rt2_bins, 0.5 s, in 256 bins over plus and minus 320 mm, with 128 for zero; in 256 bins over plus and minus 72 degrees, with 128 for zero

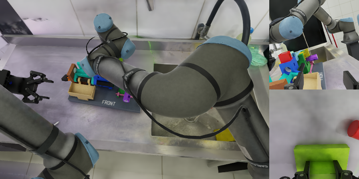R 691 209 273, 26 4 -97, -17 99 0, 41. L 383 425 403, -7 -100 -2, -96 7 -27, 67. Camera 73 10 1020, 47 8 -88, 9 -100 -4

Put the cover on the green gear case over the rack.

0 128 128 133 128 128 128 251 128 128 128 128 128 128 61
